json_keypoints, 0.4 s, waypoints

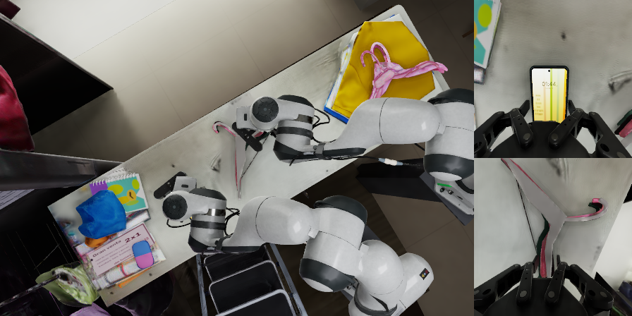R 583 145 41, -3 -4 -100, 100 5 -3, 45. L 556 518 6, -2 1 -100, -7 -100 -1, 89. Camera 514 331 1472, 3 -3 -100, -68 -74 0
{"right": {"points": [586.2, 149.6, 161.3, 550.9, 143.7, 42.3, 615.4, 146.9, 40.5]}, "left": {"points": [558.7, 517.0, 126.0, 552.2, 464.0, 5.5, 559.6, 572.7, 6.5]}}

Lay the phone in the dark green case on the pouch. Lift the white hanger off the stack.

{"right": {"points": [588.8, 152.4, 159.1, 554.0, 146.3, 40.0, 618.4, 149.3, 38.4]}, "left": {"points": [555.4, 516.7, 124.1, 551.2, 462.3, 4.2, 558.7, 570.8, 4.1]}}
